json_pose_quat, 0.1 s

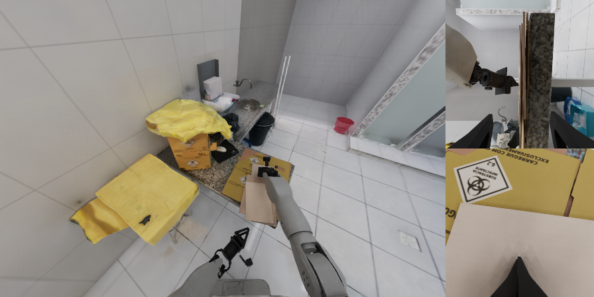R 743 -233 25, 70 -6 -72, -9 -100 0, 0. L 353 -66 16, 66 -75 -1, -2 0 -100, 53. Base. Camera 155 60 823, 72 0 -70, 0 -100 0
{"right": {"position": [0.743, -0.233, 0.025], "rotation": [0.016, 0.925, -0.041, 0.377], "gripper": 0.000}, "left": {"position": [0.353, -0.066, 0.016], "rotation": [0.245, -0.258, 0.662, -0.659], "gripper": 0.053}, "base": [0.000, 0.000, 0.000]}

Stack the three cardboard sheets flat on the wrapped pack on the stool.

{"right": {"position": [0.730, -0.231, 0.025], "rotation": [0.016, 0.926, -0.040, 0.375]}, "left": {"rotation": [0.245, -0.258, 0.663, -0.659], "gripper": 0.055}, "base": [0.000, 0.000, -0.001]}
